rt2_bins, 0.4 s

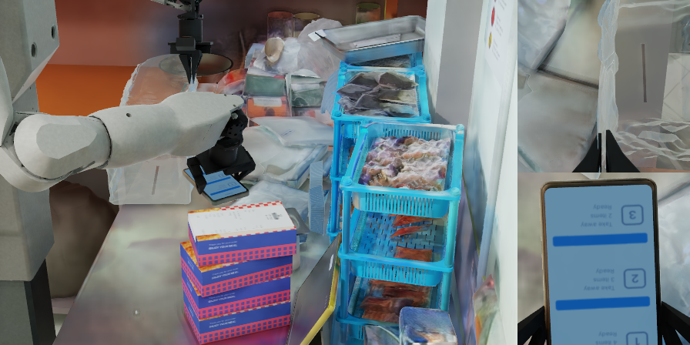R 455 99 142, -17 39 -91, 85 52 6, 88. L 351 398 270, 3 -27 -96, -100 -5 -1, 3. Camera 685 -1462 938, -8 89 -44, 100 9 0

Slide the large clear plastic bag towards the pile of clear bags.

0 164 156 126 132 127 80 37 133 172 128 128 127 104 255
